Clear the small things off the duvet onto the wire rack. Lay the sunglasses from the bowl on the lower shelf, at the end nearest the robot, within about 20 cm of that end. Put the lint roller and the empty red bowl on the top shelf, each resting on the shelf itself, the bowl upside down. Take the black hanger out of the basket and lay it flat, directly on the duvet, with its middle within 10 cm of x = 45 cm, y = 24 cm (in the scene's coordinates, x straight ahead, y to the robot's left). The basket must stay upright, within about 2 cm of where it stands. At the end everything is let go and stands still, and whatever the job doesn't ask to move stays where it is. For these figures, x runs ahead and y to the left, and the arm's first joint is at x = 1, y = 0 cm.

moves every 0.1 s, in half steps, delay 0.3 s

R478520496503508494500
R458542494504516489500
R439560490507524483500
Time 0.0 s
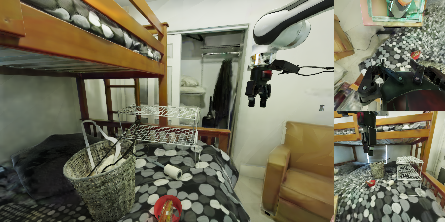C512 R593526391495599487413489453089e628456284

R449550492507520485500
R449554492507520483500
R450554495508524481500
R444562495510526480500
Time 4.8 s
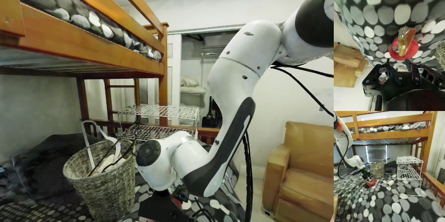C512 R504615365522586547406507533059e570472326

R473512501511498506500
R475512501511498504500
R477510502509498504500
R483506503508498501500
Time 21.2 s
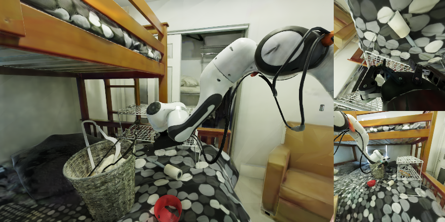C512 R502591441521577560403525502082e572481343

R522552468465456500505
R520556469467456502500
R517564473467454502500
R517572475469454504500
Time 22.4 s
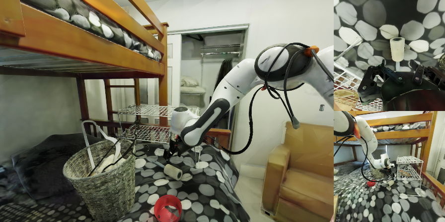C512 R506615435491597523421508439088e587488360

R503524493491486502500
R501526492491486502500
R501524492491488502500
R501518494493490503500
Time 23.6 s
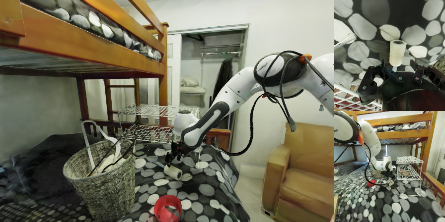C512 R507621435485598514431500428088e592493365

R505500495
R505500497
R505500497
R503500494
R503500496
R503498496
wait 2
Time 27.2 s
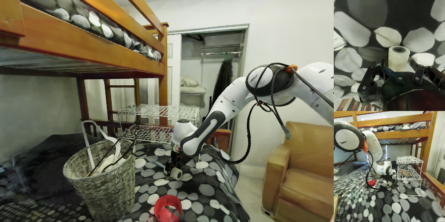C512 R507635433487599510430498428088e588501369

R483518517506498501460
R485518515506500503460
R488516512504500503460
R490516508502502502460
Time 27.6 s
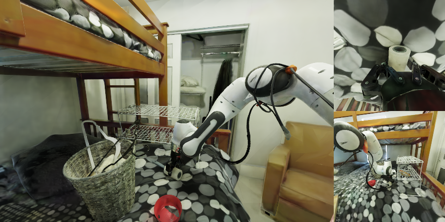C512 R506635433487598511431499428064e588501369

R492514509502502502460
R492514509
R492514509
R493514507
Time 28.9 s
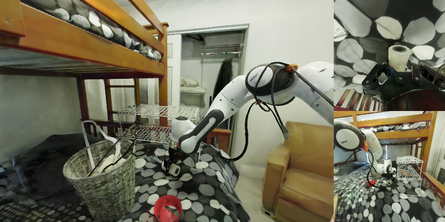C512 R502628437485598515431501427062e587500368

R519488475492500499490
R518486479492500499490
R516484483
R512486488
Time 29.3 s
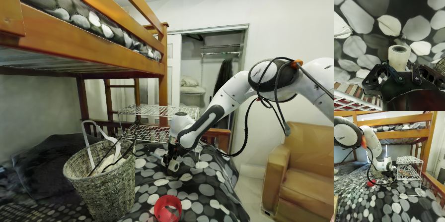C512 R502624438485598516431501428062e588497366

R507490493
R503496496
hold
R498502502
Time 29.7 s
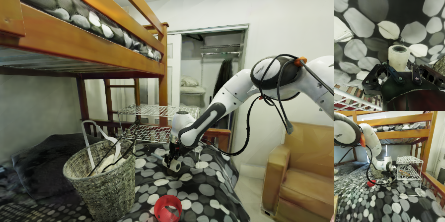C512 R504622435486598513431499428062e590495366

R497504504
R497502504
R497502504
R497502504
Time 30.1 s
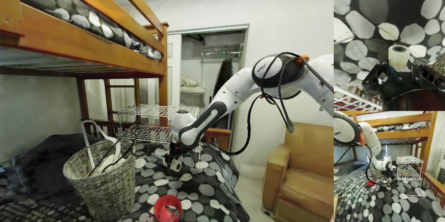C512 R505622435486598513431499428062e590494365

R495502503
R495502503
R495502503
R497502504
R495502503
R495502503
R497502504
R497502504
R497504504
R489460484513500498490
R482418464523498496490
R479376447534496494490
R486348432539498489490
R501332429541500489490
R513328431541502489490
R525328442538506491490
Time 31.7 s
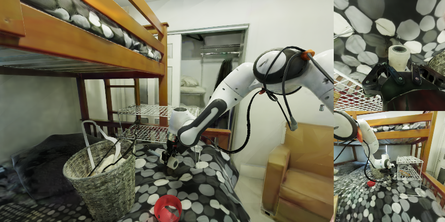C512 R499613432485597520433505426062e587488360

R536332450536510493490
R545334466530516493490
R549336477527520495490
R557340499521526498490
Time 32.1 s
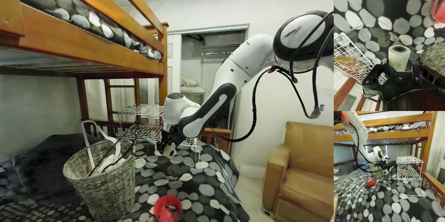C512 R494589424488592538434521428062e586473344

R563346514516530501490
R573360536505536507490
R577370555498542510490
R579388578489544514490
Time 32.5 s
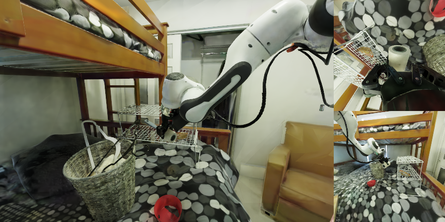C512 R497565423492587549428529437062e590463330

R580404595485544515490
R572430595483540515490
R564450592481534515490
R549466583481530513490
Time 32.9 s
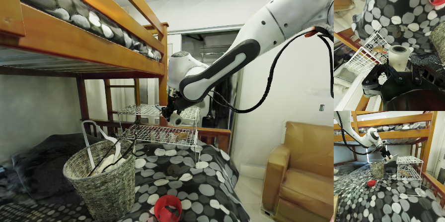C512 R506545431497587549415523453062e595459324

R543478584481528513490
R543482585479528512490
R541486585481526513490
R542502589481524513490
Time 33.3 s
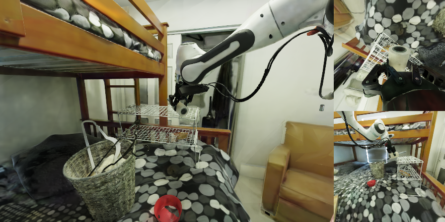C512 R516536444498591542406512469062e596460327

R540514587484520511490
R533522573486516508490
R527532562491510504490
R521534551494508501490
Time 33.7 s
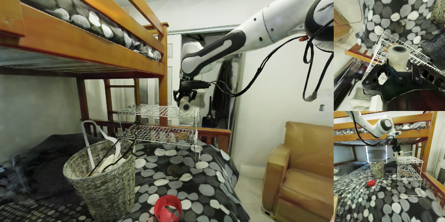C512 R523533455496594534402503481062e596464335

R519534540496504501490
R516526532
R516522525
R516518523
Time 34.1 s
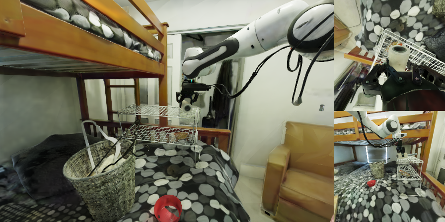C512 R526538463495595530401499486062e595468342

R514516523
R514516523
R512518523
R512518523
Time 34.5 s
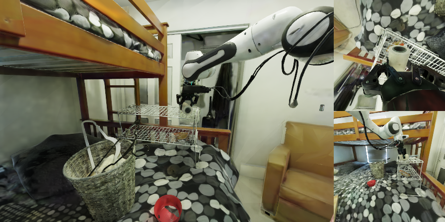C512 R528541465495596529401499487062e594470344

R510516520
R511512518
R509512516502502500528
R509512516502502500528
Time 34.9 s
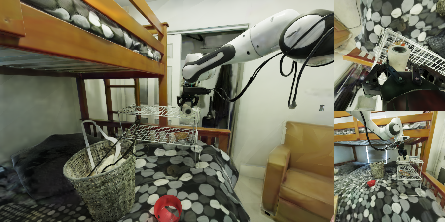C512 R528543467495596528401499487062e594471345

R509512516502502500528
R509510516502502500521
R510508514502502500512
R508506512
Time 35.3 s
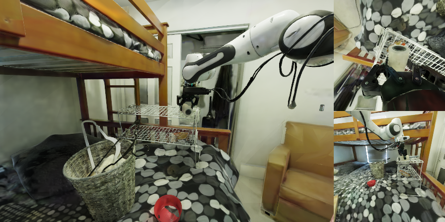C512 R529544467495596528401499487072e594471346

R505504507
R503500505
hold
hold
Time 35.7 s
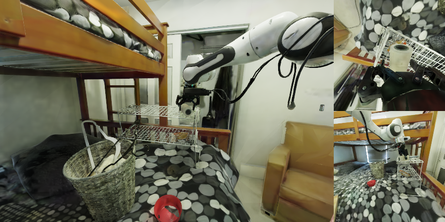C512 R529545468495596529401498487089e594472346

hold
hold
hold
hold
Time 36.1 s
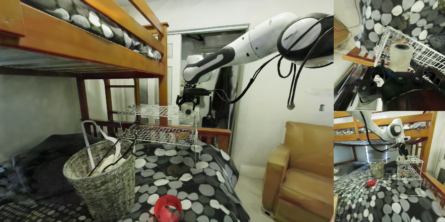C512 R530545469495595529401498488089e594471346

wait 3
R502464470500498498500
R503426440
R498422412498490489500
R497432387497484483500
R496456379496480479500
R495484377497476475494
R494502379497472471494
R498510390497472471495
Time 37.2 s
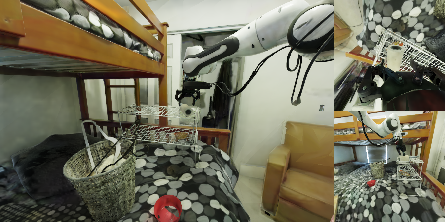C512 R527534461497595530401502483089e595467341

R498510390497472471500
R498508390497472471500
R499506396497472473500
R500508394497472471493
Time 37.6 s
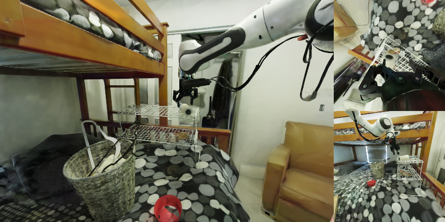C512 R523534447505596529405513471082e595463333

R500510392497470471493
R503512401497472471495
R501514398497472471500
R501518398498470469500
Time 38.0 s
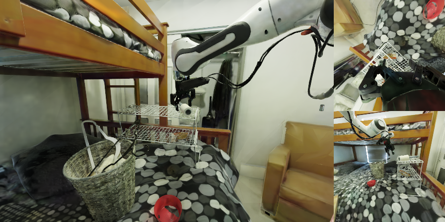C512 R520535433513595530413525458078e594461327

R503516409497472473500
R503520409497472471493
R503524407496470469493
R507522420497474473494
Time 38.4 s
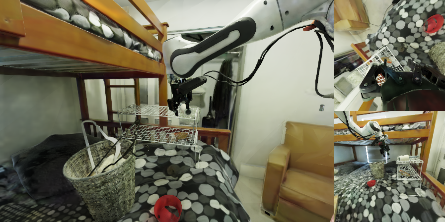C512 R517538421521593531424535446076e594459323

R503528417495472471500
R506532416496470469500
R508526428497474473500
R504534425495472471494
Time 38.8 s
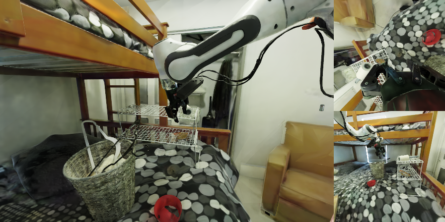C512 R514542409528590533437543436069e593459320

R504540423494470466494
R506536436495474471495
R502546435495472471500
R500552435494470468500
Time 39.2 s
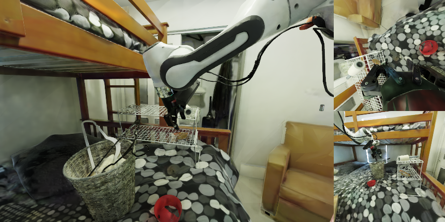C512 R513546399535586536453550427066e591459318

R502546445493474472500
R501552441493474470494
R501558441492472468494
R503550450493476470495
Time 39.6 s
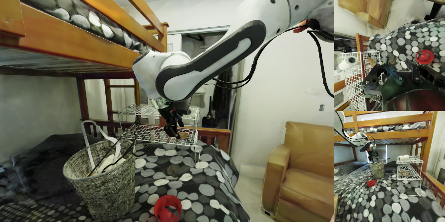C512 R511553390541582540470553421063e588460318

R502560447494474468500
R502566447494472468500
R503558454493476470500
R505564454493476470495
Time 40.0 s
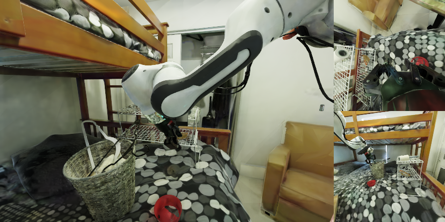C512 R510561382547577543488554417057e584462319

R505568454492474468495
R504564460493476470500
R504570458492476468500
R504576458492474468500
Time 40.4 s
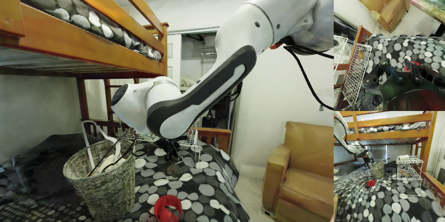C512 R509570375551572547506552415054e578465321

R503572462494476468500
R503576464494476468494
R502580466492476468494
R502578470492478468500
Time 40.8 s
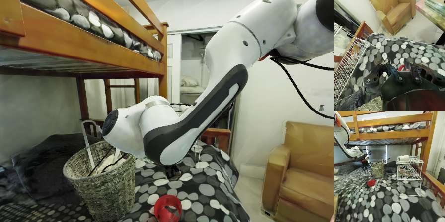C512 R509582370554567551523547415051e572470324

R501582472492478468500
R501584476492478468500
R500582478494478468500
R499560484497484475500
